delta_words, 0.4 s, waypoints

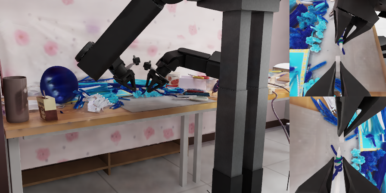R 17 239 1407, -60 80 3, -45 -37 81, 22. L -51 231 1378, 54 79 30, 49 0 -87, 10. Camera 296, 0 19 98, 100 0 0

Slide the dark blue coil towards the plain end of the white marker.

R right 41 down 6 away 33 tipnear 13 tipright 8 close 6 L left 3 down 3 near 1 tipnear 1 close 10
